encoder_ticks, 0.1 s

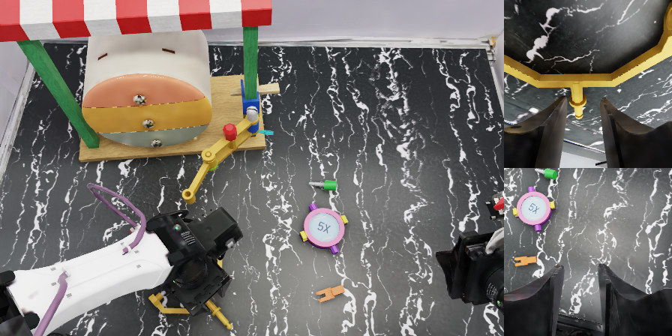R joints -1 31 52 -58 -12 -6, 175 -278 236, 80 17 -57, 21 -98 0, 36. L joints -49 90 52 -52 0 -95, 138 90 35, 2 0 -100, 72 -69 2, 33. Camera -7 10 853, 44 1 -90, 3 -100 0
2035,2403,2645,1392,1916,1977,36,1491,3069,2639,1454,2043,966,33

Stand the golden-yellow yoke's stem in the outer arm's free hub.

2035,2403,2645,1392,1916,1977,36,1485,3088,2606,1492,2043,965,33
